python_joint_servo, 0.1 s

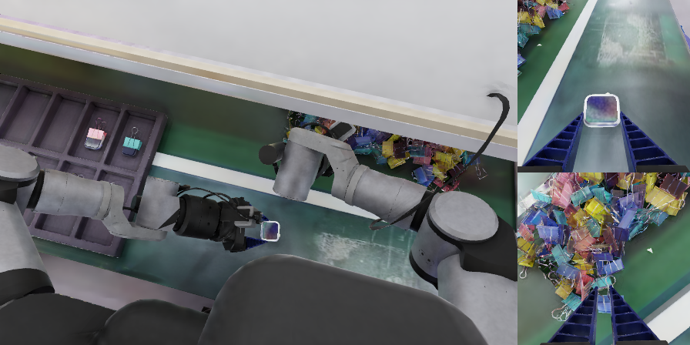R joints -77 -20 82 -73 -37 77 32, 490 -50 72, 55 -23 -81, -58 -80 -17, 18. L joints -51 63 -96 -106 -151 6 -106, 258 43 46, 14 -81 -57, -99 -17 -1, 50. Camera 130 26 876, 31 8 -95, 25 -97 0
right.servo_j([-1.351, -0.347, 1.432, -1.282, -0.651, 1.344, 0.564])
right.gripper.move(0.018)
left.servo_j([-0.887, 1.100, -1.667, -1.853, -2.642, 0.106, -1.844])
left.gripper.move(0.050)

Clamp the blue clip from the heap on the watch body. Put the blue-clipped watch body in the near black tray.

right.servo_j([-1.353, -0.350, 1.429, -1.285, -0.651, 1.347, 0.565])
right.gripper.move(0.000)
left.gripper.move(0.008)
